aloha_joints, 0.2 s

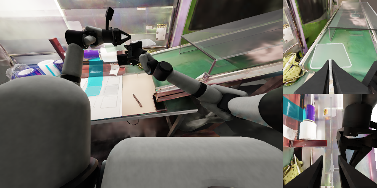R joints -37 23 -50 -121 -51 23 -19, 568 139 366, 73 68 0, 0 -1 100, 28. L joints -30 30 8 -108 34 42 -63, 623 126 409, 39 -91 -12, -92 -40 -1, 4. Torso joints 549. Base. Camera 64 58 547, 69 1 -72, 0 -100 -1
[-0.530, 0.532, 0.144, -1.880, 0.597, 0.736, -1.100, 0.05, -0.653, 0.406, -0.864, -2.107, -0.888, 0.404, -0.329, 0.31, 0.549, 0.000, 0.000, 0.000]

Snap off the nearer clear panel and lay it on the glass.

[-0.530, 0.532, 0.144, -1.880, 0.597, 0.736, -1.100, 0.00, -0.656, 0.393, -0.863, -2.094, -0.888, 0.402, -0.328, 0.31, 0.549, 0.000, 0.000, 0.000]
